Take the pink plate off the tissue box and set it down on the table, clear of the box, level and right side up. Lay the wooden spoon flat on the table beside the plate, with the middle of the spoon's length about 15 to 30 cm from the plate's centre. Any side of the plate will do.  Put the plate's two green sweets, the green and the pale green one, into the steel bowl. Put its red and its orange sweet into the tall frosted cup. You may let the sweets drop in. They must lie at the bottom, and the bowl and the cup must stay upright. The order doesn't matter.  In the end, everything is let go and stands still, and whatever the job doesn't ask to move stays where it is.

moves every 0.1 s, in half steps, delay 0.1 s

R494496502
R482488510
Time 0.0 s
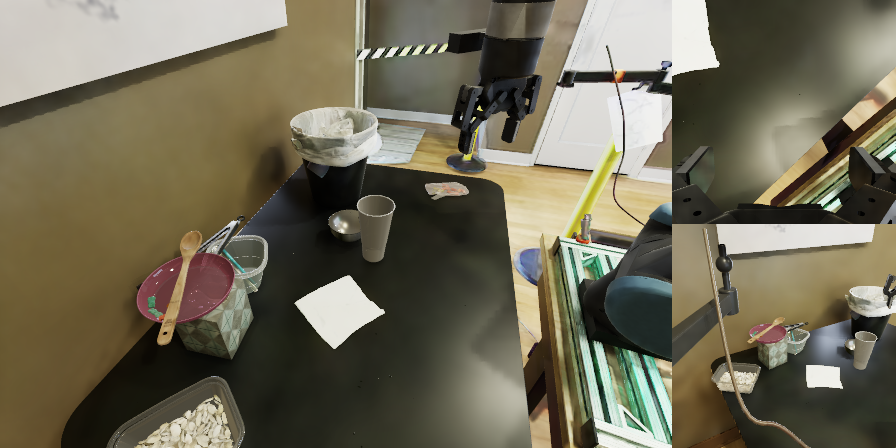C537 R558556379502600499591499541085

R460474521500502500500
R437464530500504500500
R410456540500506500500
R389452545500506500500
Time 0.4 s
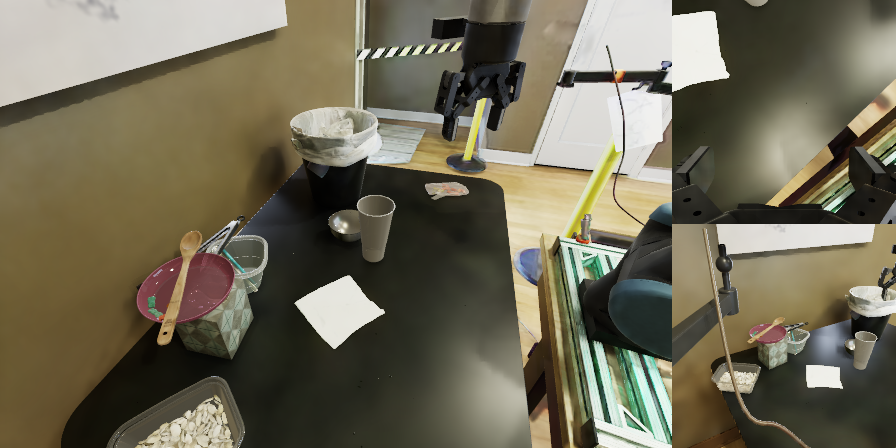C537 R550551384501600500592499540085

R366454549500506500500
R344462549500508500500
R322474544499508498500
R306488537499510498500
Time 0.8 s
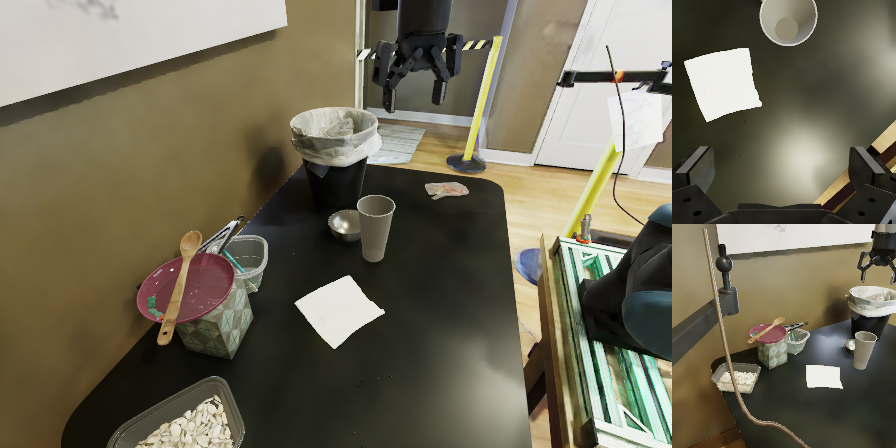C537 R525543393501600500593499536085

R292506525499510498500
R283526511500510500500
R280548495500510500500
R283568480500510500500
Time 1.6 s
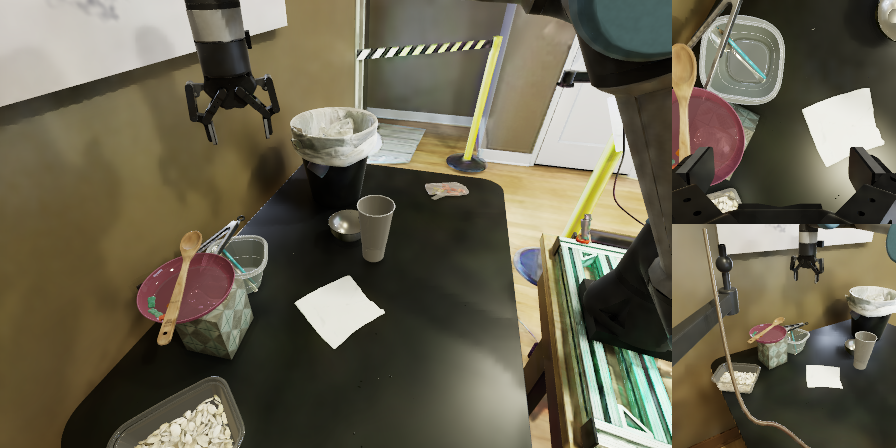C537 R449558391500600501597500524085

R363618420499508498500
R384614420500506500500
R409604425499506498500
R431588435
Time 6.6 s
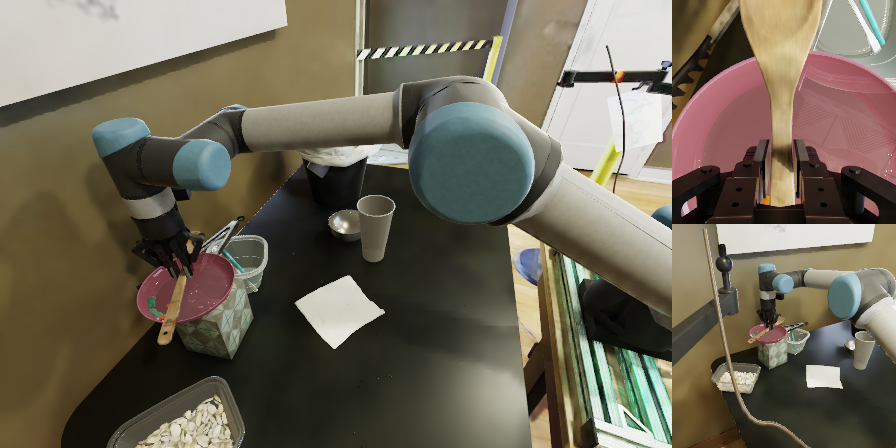C537 R415616370501600500599499517016

R562418492500524500490
R592420490501536502490
R612422486501542502490
R609420489501542502490
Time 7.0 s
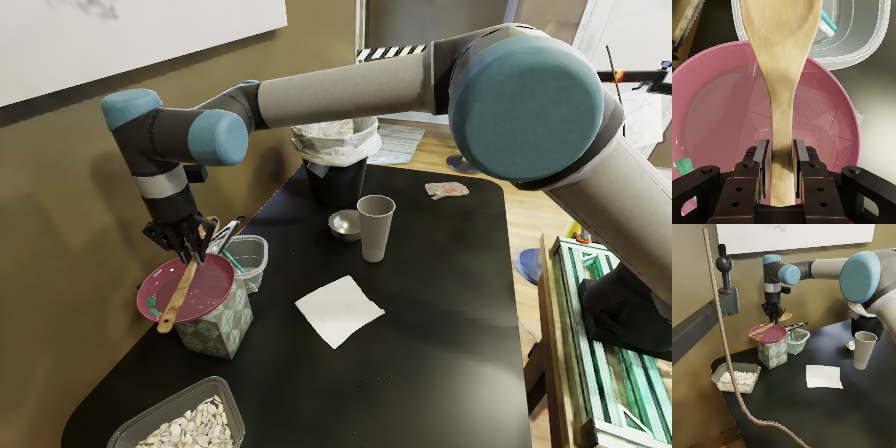C537 R427604369501600500600499501016

R599428489498538501490
R589436493498536501490
R551462496500520500490
R520482499501508502490
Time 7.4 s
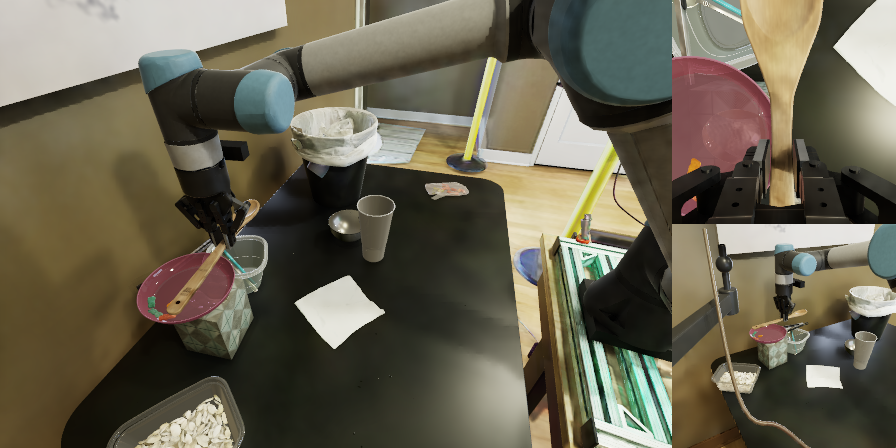C537 R444592367500600499598499478016

hold
hold
hold
hold
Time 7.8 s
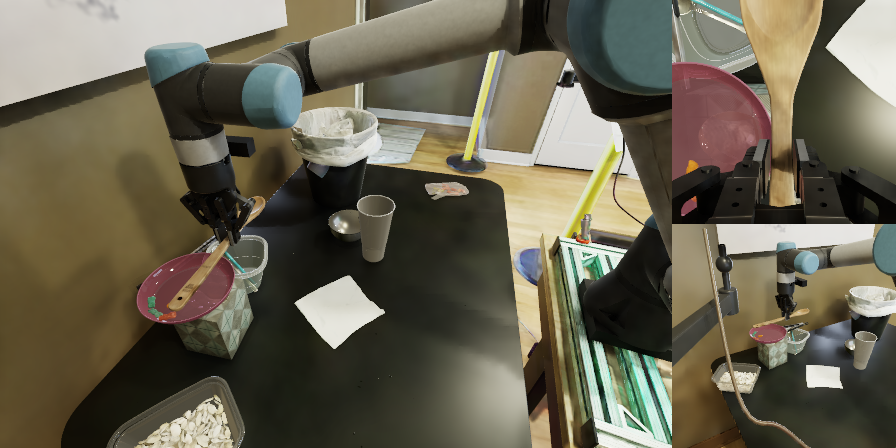C537 R446591367500600500597500477016

R503502500
R513518502
R526544506
R543568511
R559588513
R577602510
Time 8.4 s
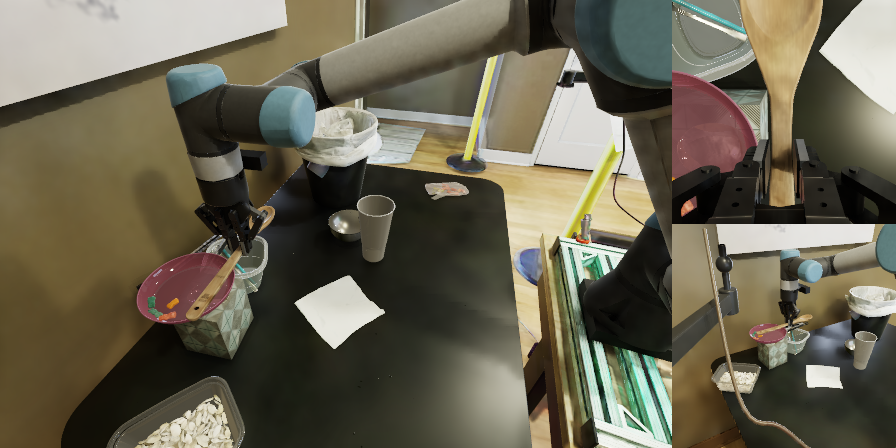C537 R451600368500600500597500477016

R596612508
R615616502
R629616497
R644612490
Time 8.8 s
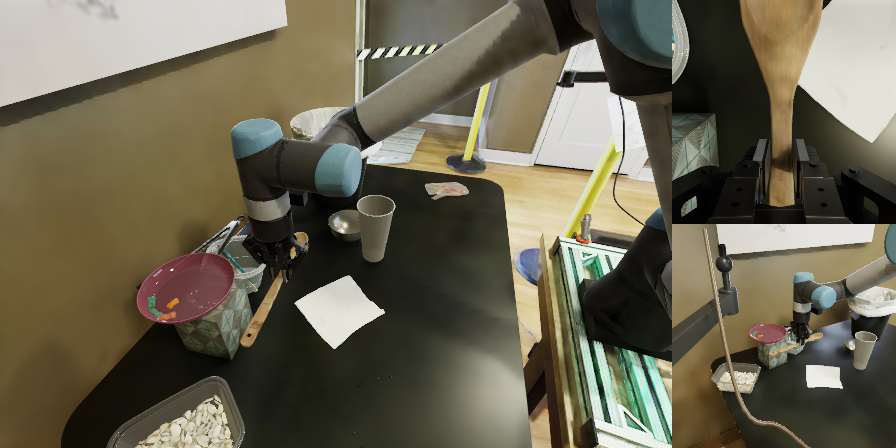C537 R469621369500600500597500477016

R654604484
R662592477
R664578470
R659564467500502500490
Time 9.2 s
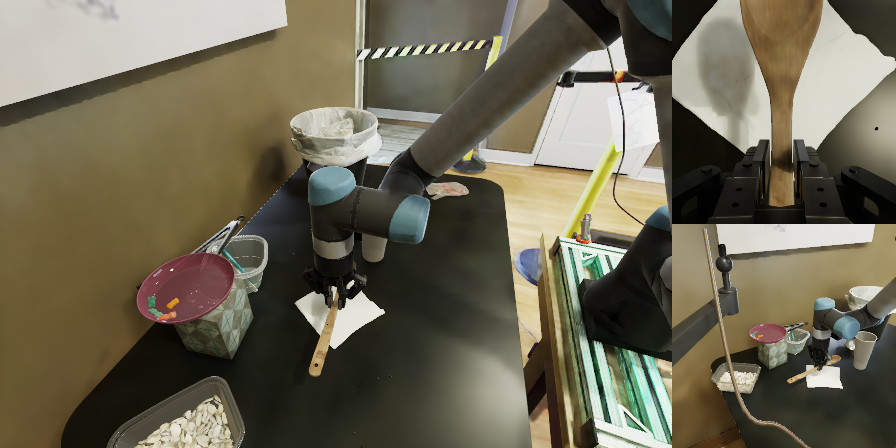C537 R497639366500600500597500477016

R647550466
R632536466
R610524469
R583516477
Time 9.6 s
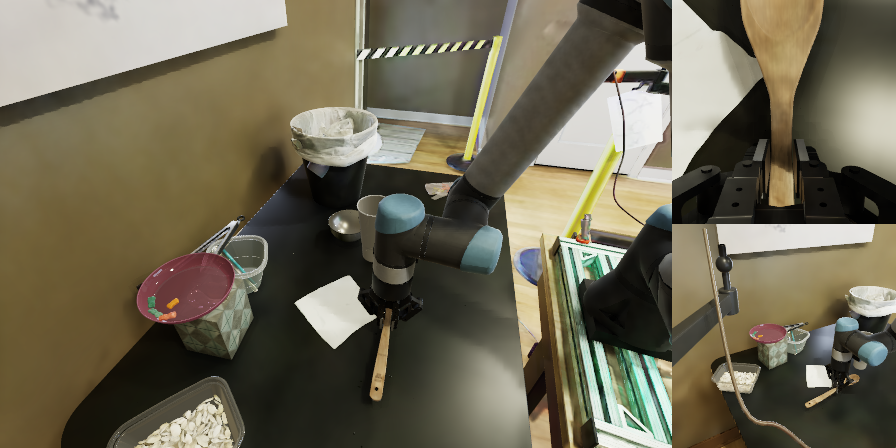C537 R523648359500600500597500476016

R551508486
R522504495
R504500499
hold
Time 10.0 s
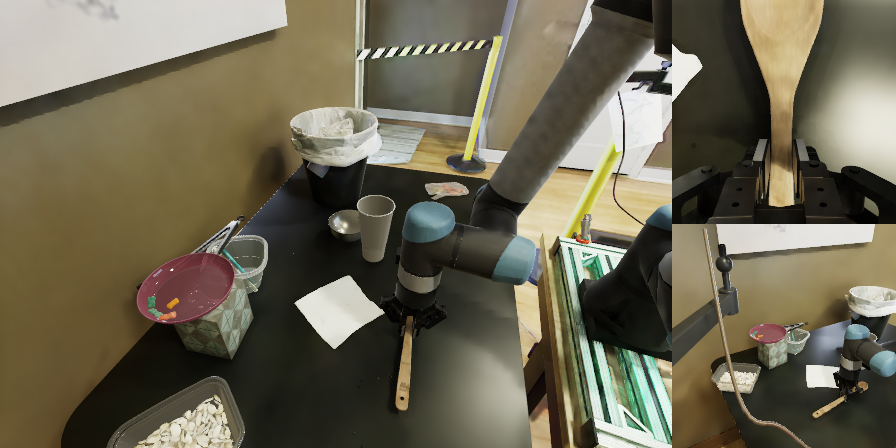C537 R532650357500600500597500476016

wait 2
R501508502
R501524502
R502532499
R502522499
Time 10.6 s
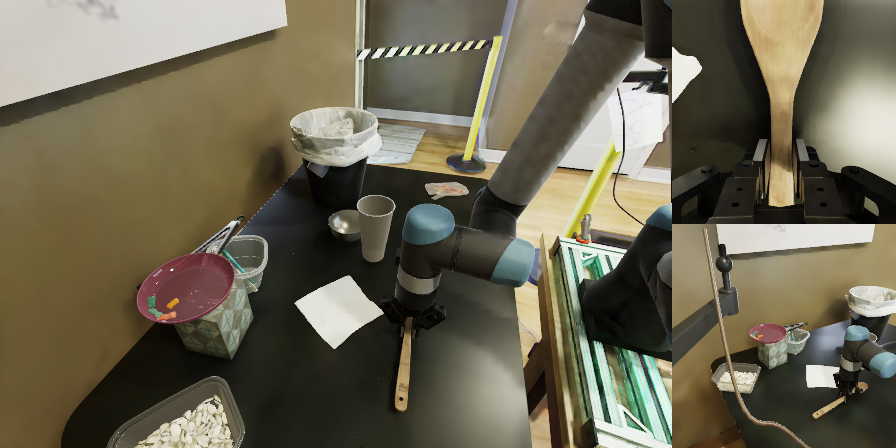C537 R532652357499600500597501476016

R502508499
hold
hold
hold
R500500500500500500514
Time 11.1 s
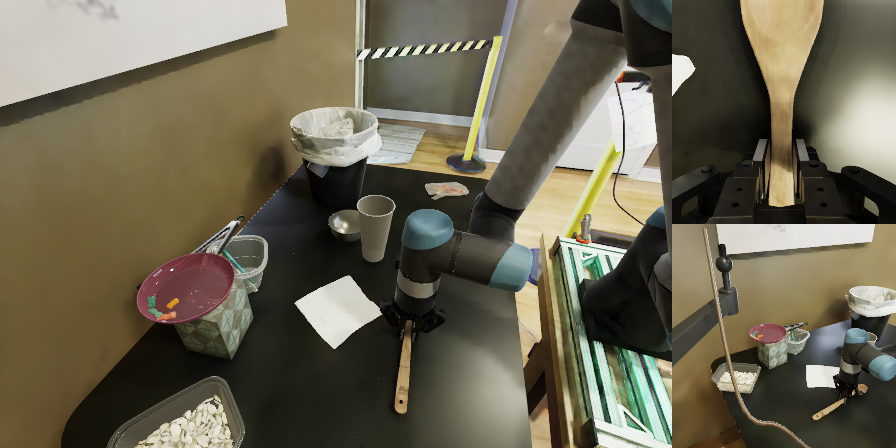C537 R532654357500600500597500476016

R500500500500500500510
R500498500500500500510
R500496500
R500476500
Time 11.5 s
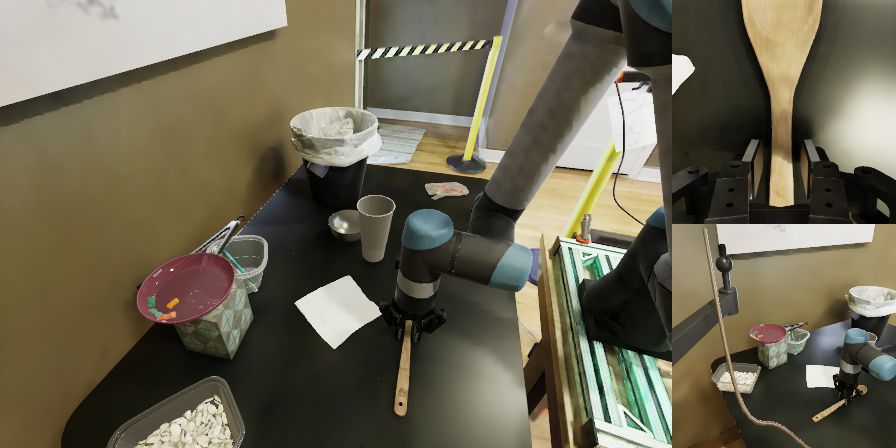C537 R532654357500600500597500476026

R500458500
R500464500
R500484500
hold
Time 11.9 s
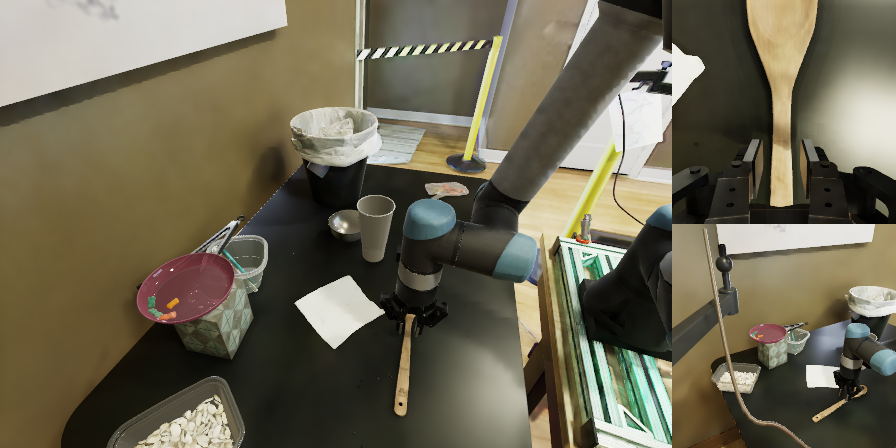C537 R532648357500600500597500476025

hold
R487496503
R451488510501498504500
R398478522503496510500
R349464529506494516500
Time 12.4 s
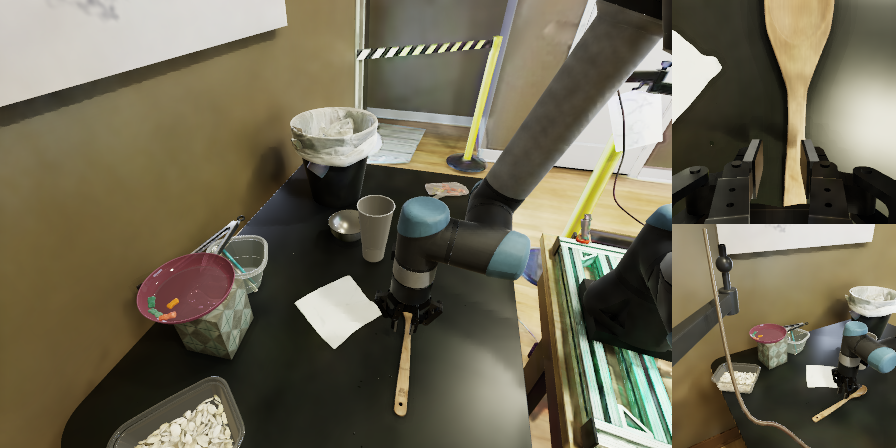C537 R527647358498600500597502476025

R310450530506492519500
R288434526505492522500
R276420518505490525500
R277408506504490526500
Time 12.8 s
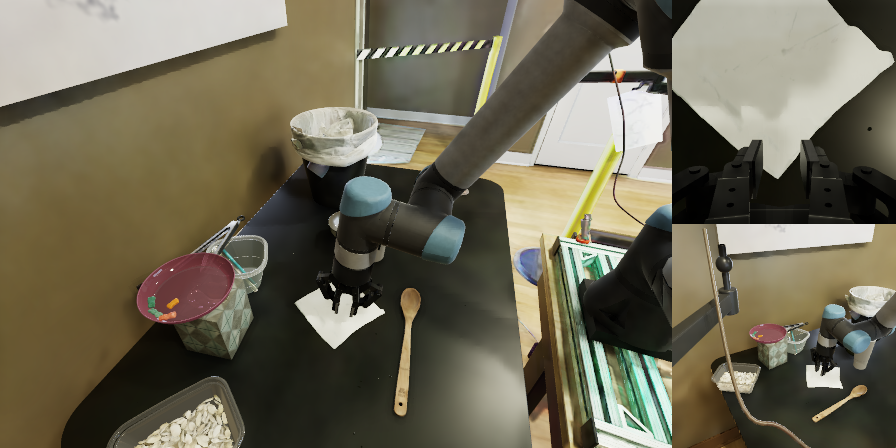C537 R493637364485599504597515481025

R292402496504490526500
R314404488504492523500
R345414482503492519500
R384430481502494514500
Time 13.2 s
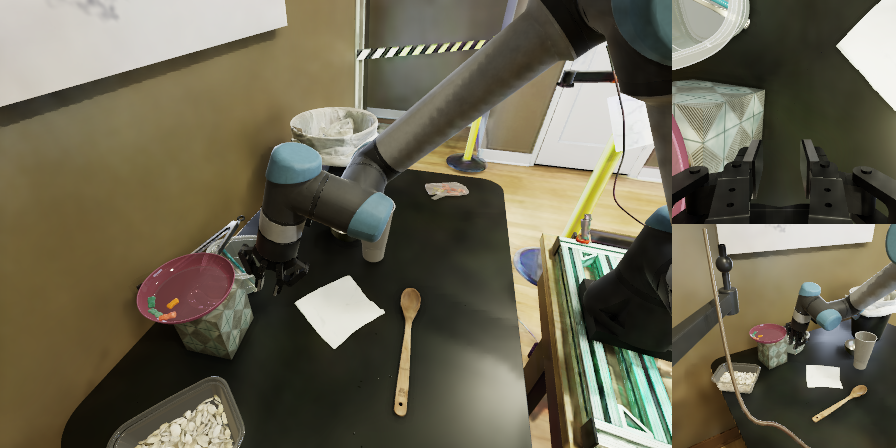C537 R456619364470595505594531487025

R429456484499496508500
R469482492
R492500497
R500504497
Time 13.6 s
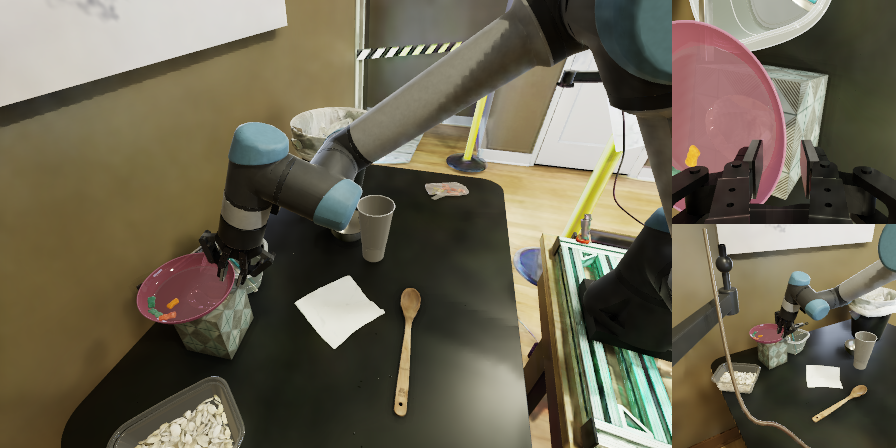C537 R444611362465593505593536489025

R500504497
hold
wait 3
R493516501
R483544501
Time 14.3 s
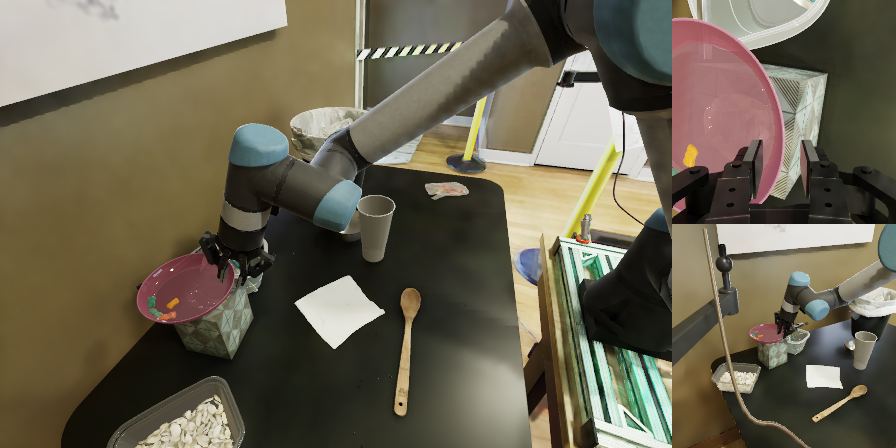C537 R444612361465594505593535489025

R480556501
R487536500
R496510501
hold
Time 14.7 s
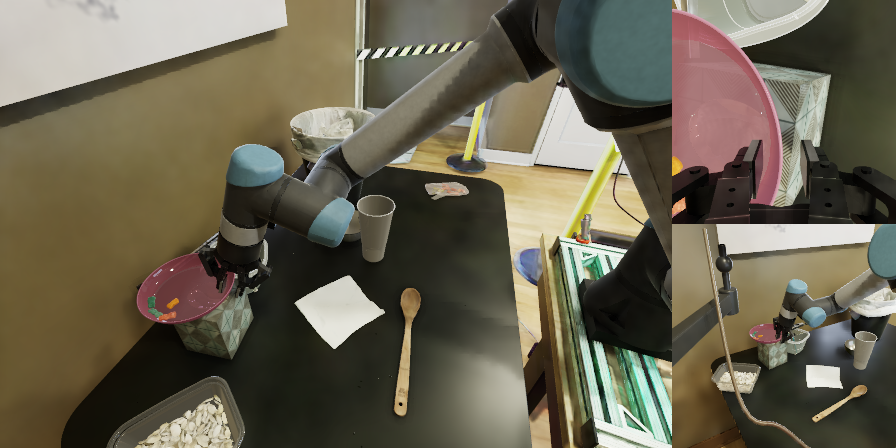C537 R441620361465594504593535489025

hold
hold
R498498501501500502475
R498500501501500502475
R500500500500500500476
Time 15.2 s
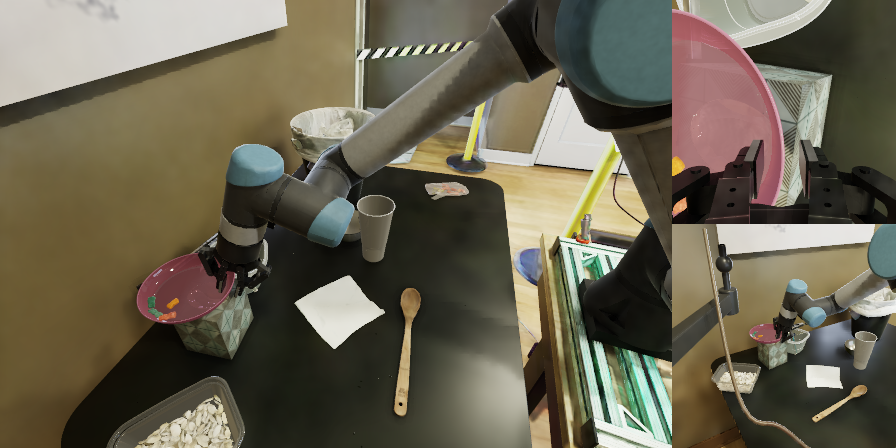C537 R441619362465593505593536489017

R502502499500500500491
hold
hold
hold
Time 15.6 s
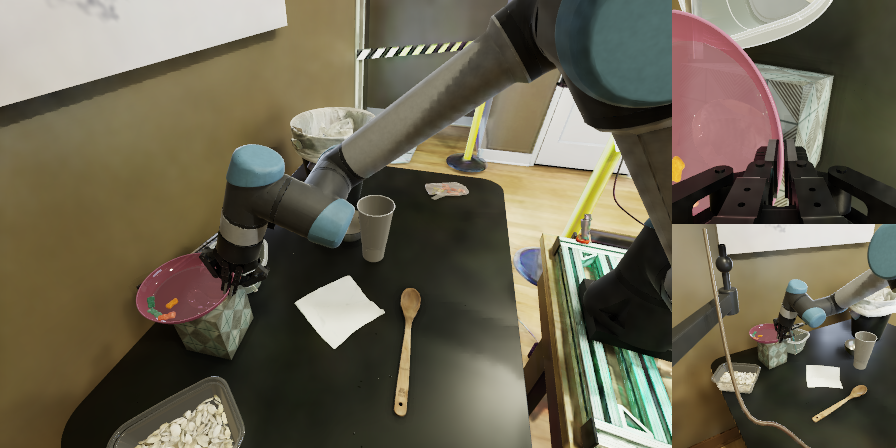C537 R441619362464593505593536489004

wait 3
R509472498501500504496
R519444497501500510496
R553424494501500510496
R580426492
